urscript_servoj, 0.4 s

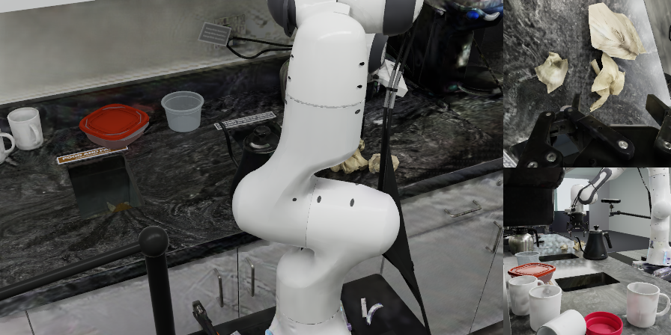R joints -39 8 1 -129 1 137 -105, 421 -333 96, 0 0 -100, -91 42 0, 88. Camera -609 353 864, 76 -31 -58, -38 -92 0
servoj([-0.6834, 0.1352, 0.0148, -2.2479, 0.0094, 2.3878, -1.8284])
rq_move(0)

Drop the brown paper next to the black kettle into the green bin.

servoj([-0.6811, 0.1823, 0.0139, -2.2638, 0.0084, 2.4482, -1.8275])
rq_move(1)
